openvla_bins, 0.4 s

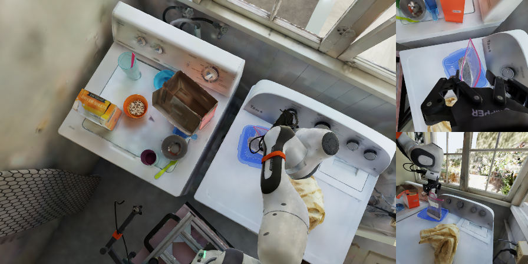R 303 26 1156, -24 -2 97, 64 -76 14, 70. Camera 1375, 0 -20 -98

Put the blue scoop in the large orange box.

100 125 91 132 121 128 186
